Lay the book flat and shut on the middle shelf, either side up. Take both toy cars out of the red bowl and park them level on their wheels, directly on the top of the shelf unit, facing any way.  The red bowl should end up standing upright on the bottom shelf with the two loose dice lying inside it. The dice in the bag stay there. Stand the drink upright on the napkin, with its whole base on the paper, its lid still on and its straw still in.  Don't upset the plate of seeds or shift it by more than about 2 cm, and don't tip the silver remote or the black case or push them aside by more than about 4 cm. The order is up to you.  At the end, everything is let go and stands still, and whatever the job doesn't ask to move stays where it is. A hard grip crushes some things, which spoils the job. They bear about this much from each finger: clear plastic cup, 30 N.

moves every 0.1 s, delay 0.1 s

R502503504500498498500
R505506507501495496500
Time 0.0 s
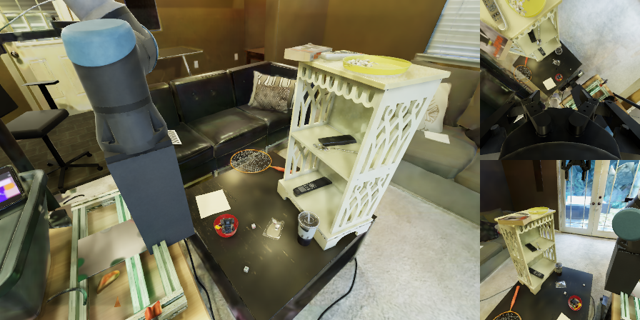C536 R507488403503600501484501401085

R511516517502488490500
R517525527503482484500
R524536539504474477493
R529543549505468471493
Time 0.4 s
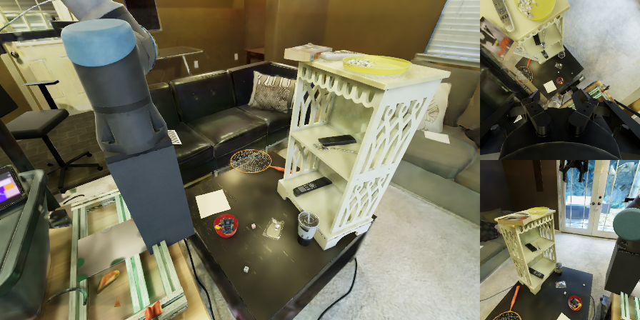C536 R510491406510599503492503400085

R531547554506465468490
R532549557506463466490
R531550556506463467493
R529550555506464468494
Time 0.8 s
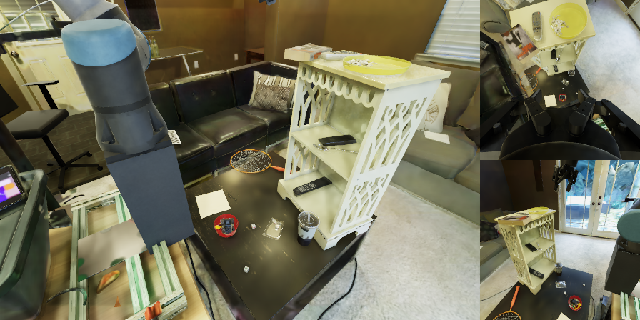C536 R519501418534593513521507402077

R527548553505465470494
R526547551505466471495
R524546549504467472489
R524545548504468472490
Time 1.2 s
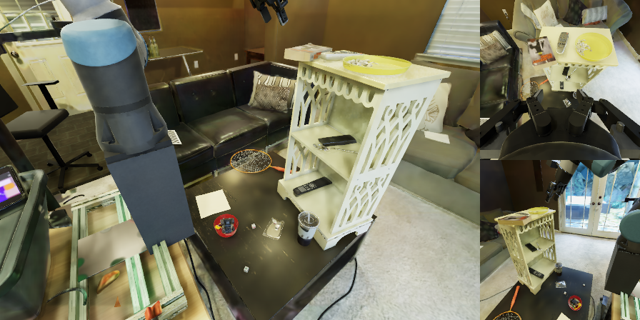C536 R527512431551581530549502413071

R523544547504469473492
R522544547505469473492
R520541543504472475500
R518538539504474477500
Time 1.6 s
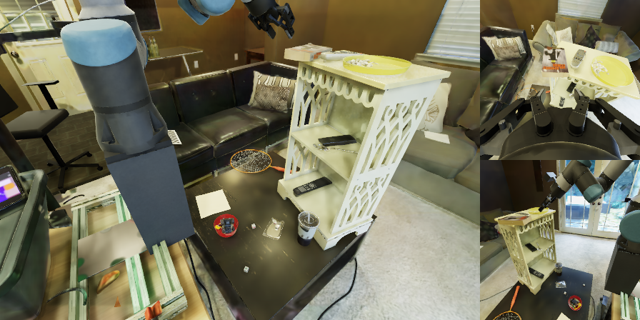C536 R534522443558566548570491429062

R513531530503480482500
R509525522502485487500
R505517514501490492500
R503512508501494496500
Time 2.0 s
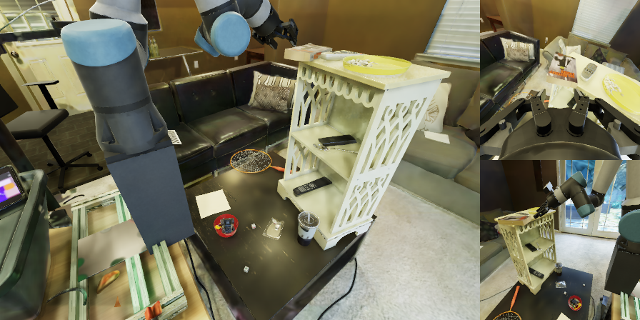C536 R537529451558555560579480442062

R501508504500497498500
R500506502
R500504500
R499504500
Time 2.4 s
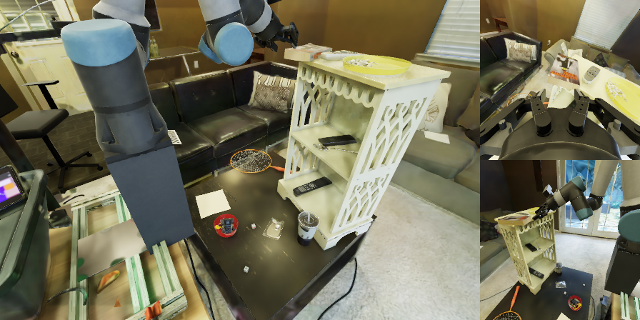C536 R538530453558553563580478445062

R499503500
R499503500
hold
hold
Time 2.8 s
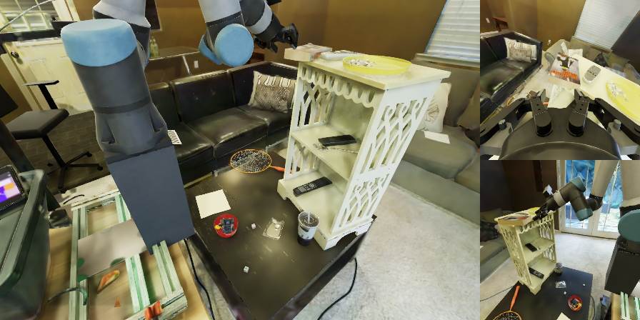C536 R538531453557553563580478445062

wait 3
R500500500499499498500
R501500501498498495500
R503502503495496488500
R505503504492495481500
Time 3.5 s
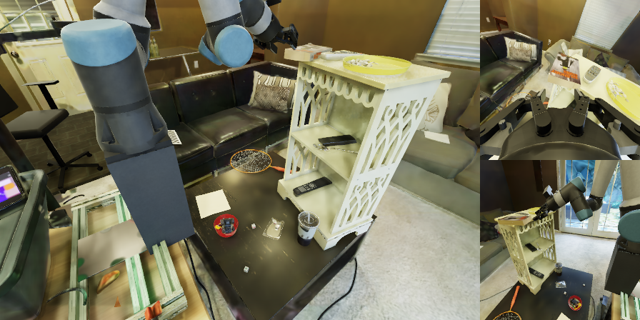C536 R538531453558552563580476446062

R507505506488492471500
R509507508485490463500
R510508510482488456500
R511509511480487452500
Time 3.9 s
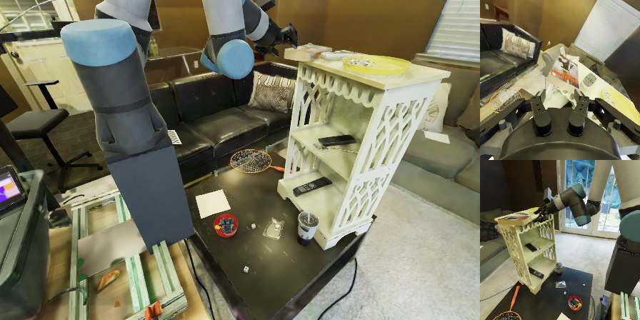C536 R539533454564545562576455454062

R511509511479487450500
R510509512479486449500
R510510511479487449500
R509510511479487449500
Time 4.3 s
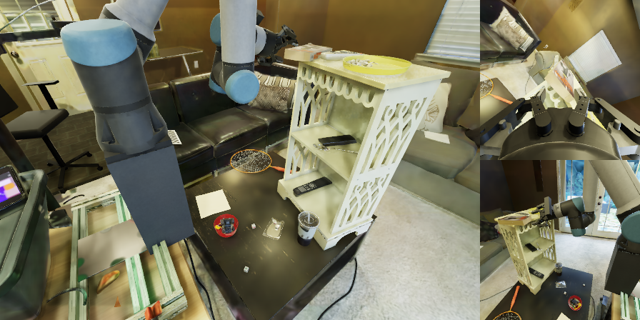C536 R542535457572527564555421472062

R508509511481488453500
R507509510482489457500
R511507512485491465500
R515506515488492471500
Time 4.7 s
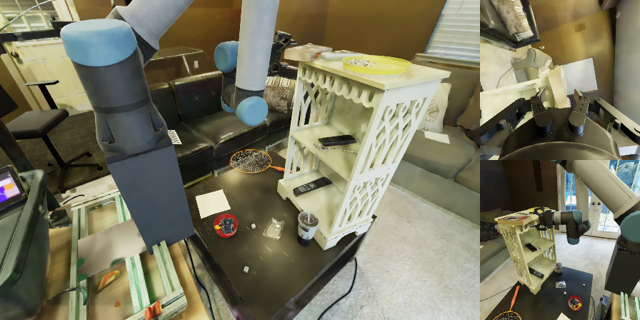C536 R544537460572509569521403491062

R521505520492495480500
R525503525495497487500
R524502523497498493500
R521501521499499497500
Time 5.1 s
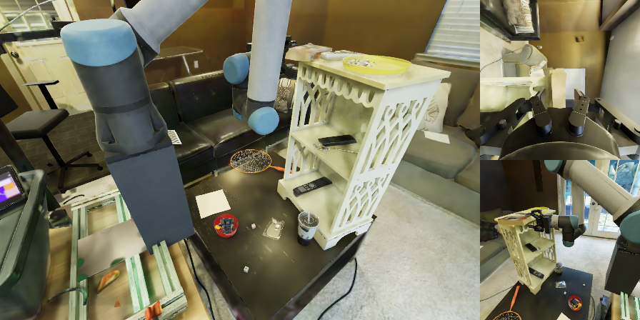C536 R548538464570501572502400499062

R515501515
R510501510
R506501505500500500460
R503501503500500500460
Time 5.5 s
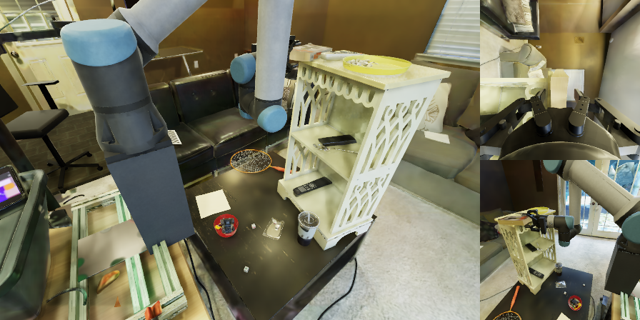C536 R552538468569500572500400500062

R502501501500500500460
hold
R500500499500500500460
R499500499500500500464
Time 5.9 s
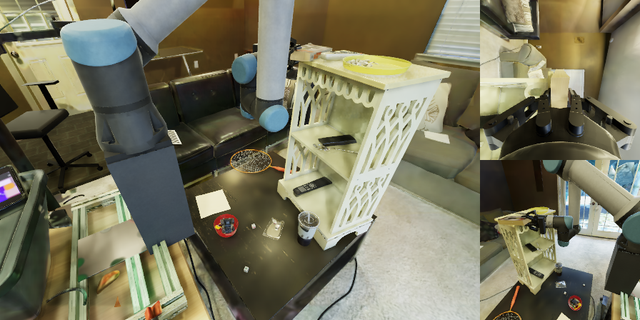C536 R553538469569500572500400500032

R499499499500500500472
R499499499500500500472
R498493497500500500472
R496487496
R490477492500501500490
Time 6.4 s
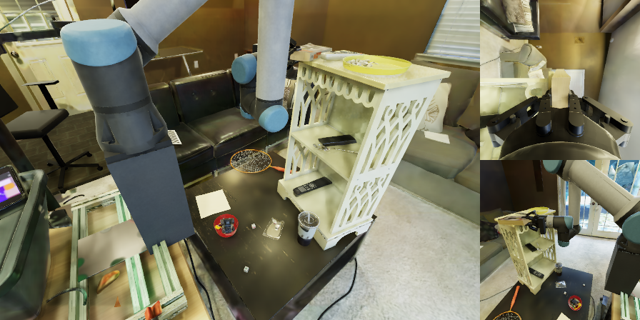C536 R552538468569500572500400500028

R484467489500502499490
R467469486500507499490
R451474483500512499490
R431481480500517499490
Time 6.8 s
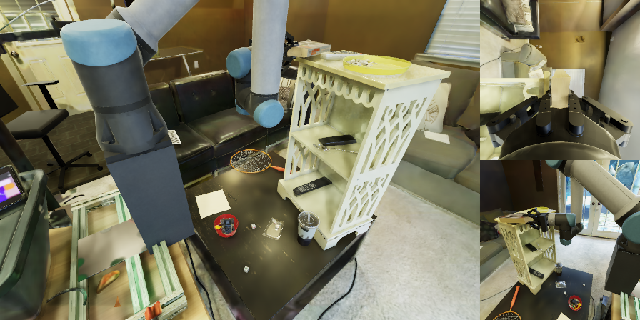C536 R548534466571501571501400500028

R415486477500522498490
R411490477500523498490
R410493476500523498490
R425508478500520499490
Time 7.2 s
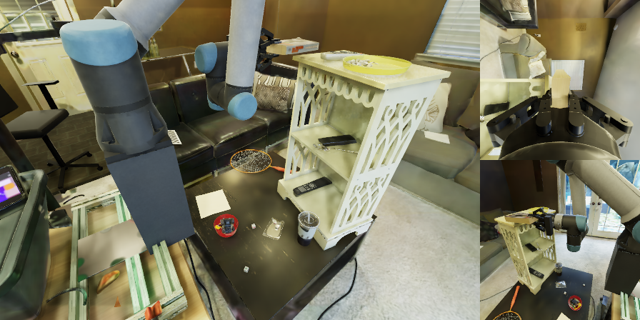C536 R530531462581501558501400500028

R439522480500517499490
R461546484500512500490
R479566488500508500490
R492584491501506500490
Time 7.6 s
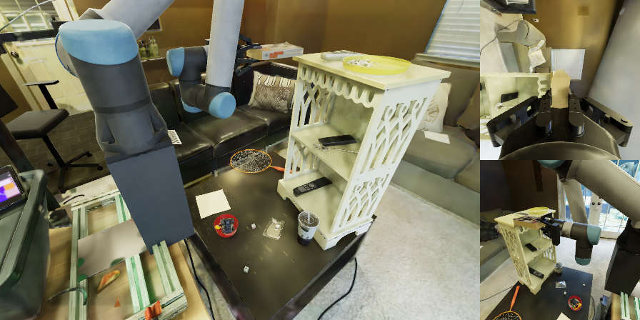C536 R515536457589500546500400501028

R500596492501504500490
R504604493501503500490
R506608493500503500490
R507610493500503499490
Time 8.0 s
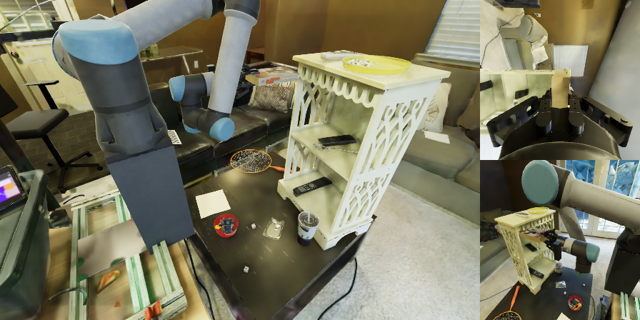C536 R514558455591500542501400500028

R508611493500503499490
R509611493500503499490
R509611492500503500490
R514605494
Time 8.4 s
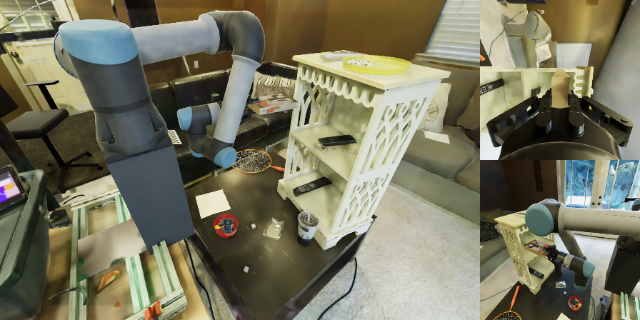C536 R516584454592500540500400500028

R518600496
R523585499
R527571502500501500490
R525553503
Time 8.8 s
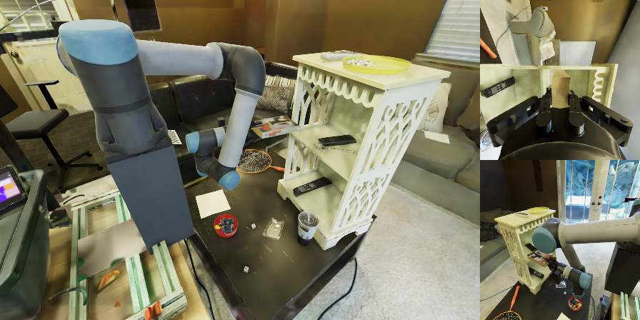C536 R520608453592500539500400500028

R521538503
R515524502
R509514501
R505507501
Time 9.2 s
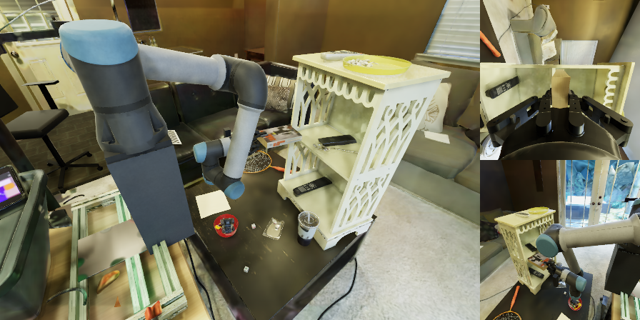C536 R525619454592500538500400500028

R503503500
R502502500
hold
hold
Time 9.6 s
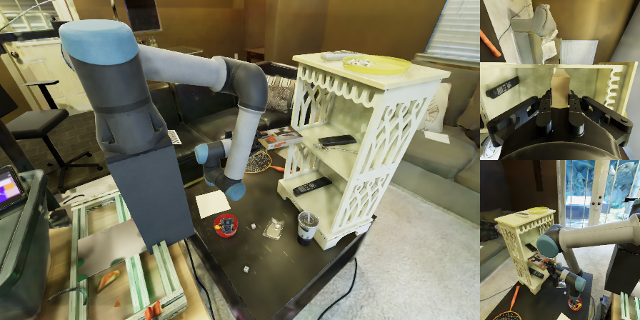C536 R526620454592500538500400500028

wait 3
R504499502
R510500504
R523500510
R536500515
